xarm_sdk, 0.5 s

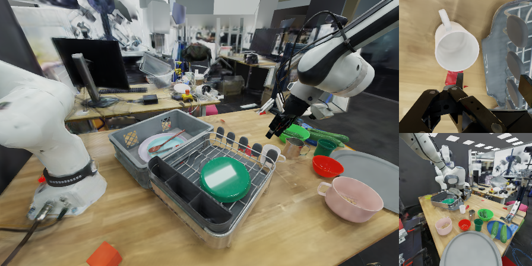R 614 133 164, 10 31 -95, -35 90 26, 69. Camera 193 573 520, 80 -25 -55, -28 -96 2
arm.set_servo_cartesian([614.0, 133.1, 163.6, 164.8, 11.4, -162.1])
arm.set_gripper_position(671)

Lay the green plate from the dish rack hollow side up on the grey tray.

arm.set_servo_cartesian([575.5, 202.2, 185.3, 156.8, 8.8, -172.3])
arm.set_gripper_position(676)
